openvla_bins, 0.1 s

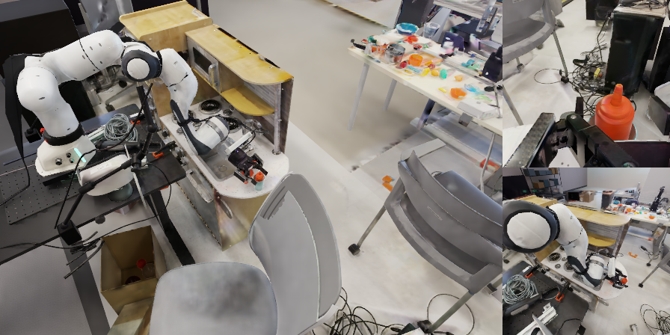R 42 45 1398, 73 65 -20, -64 56 -53, 69. Camera 1118, 0 -69 -72

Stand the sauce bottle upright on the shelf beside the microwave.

128 128 128 128 128 128 203
